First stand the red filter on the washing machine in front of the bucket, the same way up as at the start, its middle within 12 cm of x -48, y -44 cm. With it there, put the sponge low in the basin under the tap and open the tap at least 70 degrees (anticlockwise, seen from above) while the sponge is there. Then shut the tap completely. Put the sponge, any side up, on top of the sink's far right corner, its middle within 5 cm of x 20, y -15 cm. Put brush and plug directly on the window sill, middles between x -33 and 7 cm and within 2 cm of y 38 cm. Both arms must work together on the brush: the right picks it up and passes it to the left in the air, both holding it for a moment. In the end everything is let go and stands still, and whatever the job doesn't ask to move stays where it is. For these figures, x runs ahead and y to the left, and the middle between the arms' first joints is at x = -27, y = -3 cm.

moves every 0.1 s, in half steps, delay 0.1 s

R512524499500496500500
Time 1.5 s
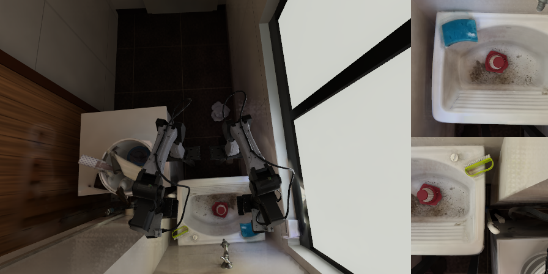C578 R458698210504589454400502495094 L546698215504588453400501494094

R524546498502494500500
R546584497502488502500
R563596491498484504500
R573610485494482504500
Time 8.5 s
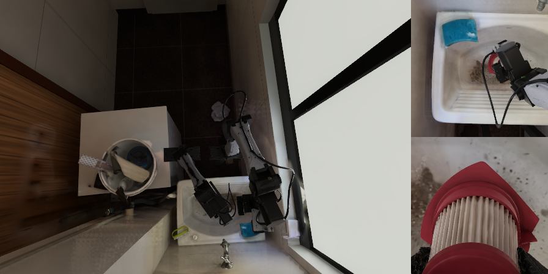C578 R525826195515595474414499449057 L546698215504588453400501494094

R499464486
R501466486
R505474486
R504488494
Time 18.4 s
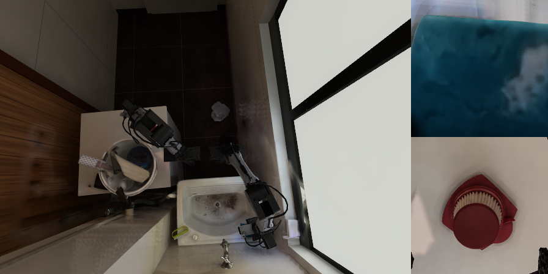C578 R398775329467594510532501595085 L566804172487594467476529593068

R514474505 L456414531498502500495
R507474511 L455418533498502500505
R505474512 L470444528
R503472514 L484464525
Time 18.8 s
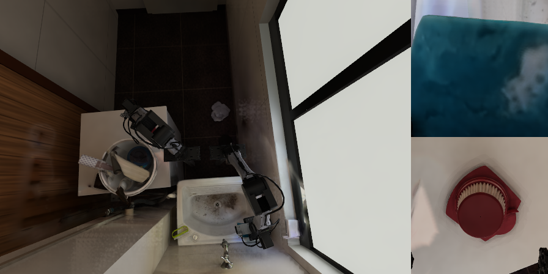C578 R400775328470595508532502595085 L560795174487593466477531592067

R501474514 L493478520
R501482510 L495480520
R502494504 L495480518
R504502500 L495478518
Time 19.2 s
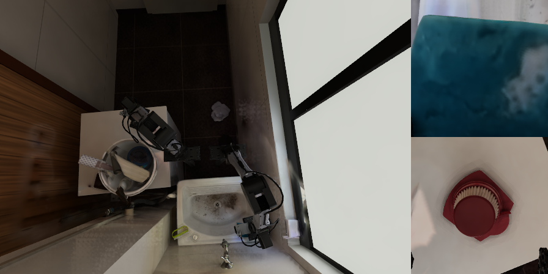C578 R400771330468594510532501595085 L559794175487593466477531592067

L495480514
L498482506
L500490502
hold
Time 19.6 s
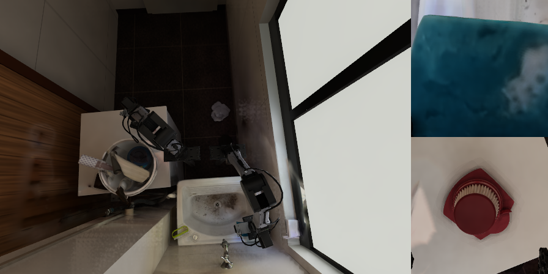C578 R400771330469594510532501595085 L559791176487593466477530592067

L500504504
hold
hold
hold
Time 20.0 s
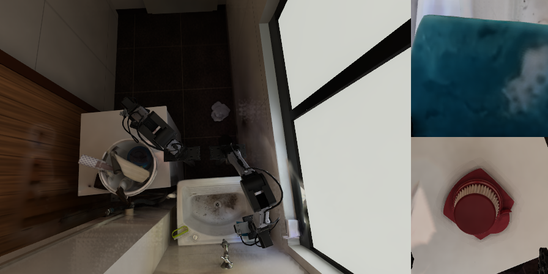C578 R400771330469594510532501595085 L559791177487593467477530593067

hold
L490502505500488504500
L481504511500476506500
L469504518497454510500
L459498509491438509500
L456492503487424509500
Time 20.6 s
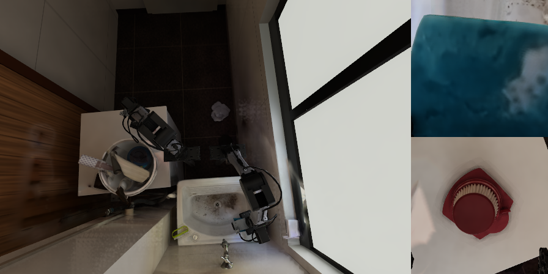C578 R400771330469595510532500595085 L554794184486595471464523590067

L458490497483414509500
L462492493483408509500
L464492493483404511500
L465502491481402511500
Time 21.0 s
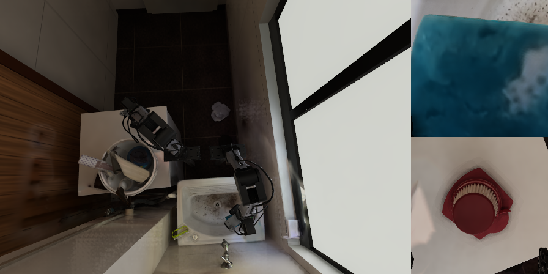C578 R400771330469595510532500595085 L544795191494595469433519571067

L465512491481400511500
L461544487481402511500
L459570481479402511500
L460616475481406511500
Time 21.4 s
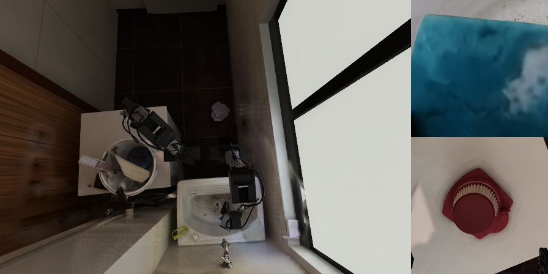C578 R400771330469595510532500595085 L533801193505594466406516531067

L459650481485410511500
L464662471483416509500
L464654447477422506500
L473638432472438504500
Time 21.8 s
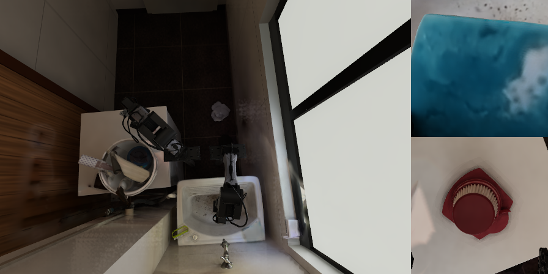C578 R400771330469594510532500595085 L526825198512596474401513500067

L483630435474450502500
R502476498 L496614450480466501500
R504450498498498500500 L503604460484478499500
R506402496498494500500 L504586468486486497500
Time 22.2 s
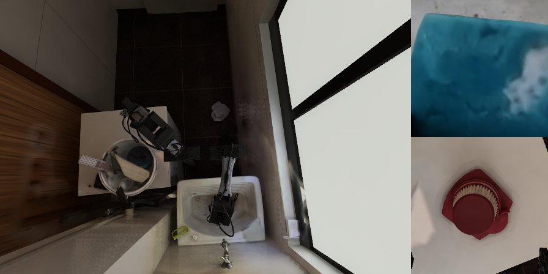C578 R400771330469595510532500595085 L522846191516594471403509478067

R508362495500492500500 L504576472488492495500
R514340469498484500500 L506564478490494495500
R526342440494478496500 L505558482490496493500
R535382384489468491500 L507552488492496493500
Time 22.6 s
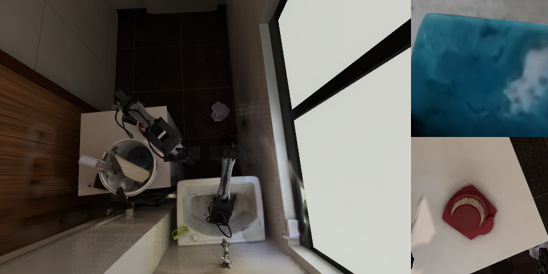C578 R398749333464592515530496595085 L521856187516594469404508475067

R536418342485458489500 L509548493492496493500
R530462306485450489500 L508542497494496494500
R527484299487448491500 L508538499494498494500
R526498303488450495500 L508530499494498494514
